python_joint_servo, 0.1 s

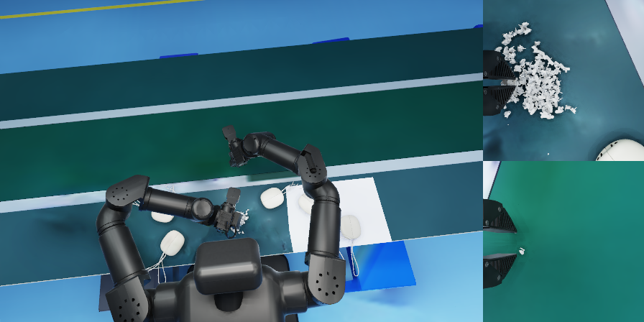R joints -86 -21 103 -66 -137 46 -44, 540 -63 47, 19 6 -98, 28 -96 0, 28. L joints -93 25 -118 -124 158 8 67, 252 -8 47, 0 0 -100, -39 -92 0, 8. Camera 51 -48 1270, 37 -2 -93, -11 -99 -2
right.servo_j([-1.498, -0.361, 1.793, -1.145, -2.398, 0.801, -0.775])
right.gripper.move(0.028)
left.servo_j([-1.626, 0.438, -2.063, -2.164, 2.755, 0.132, 1.174])
left.gripper.move(0.008)

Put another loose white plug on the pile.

right.servo_j([-1.497, -0.327, 1.803, -1.067, -2.376, 0.828, -0.732])
left.servo_j([-1.614, 0.395, -2.057, -2.085, 2.763, 0.159, 1.157])
left.gripper.move(0.000)
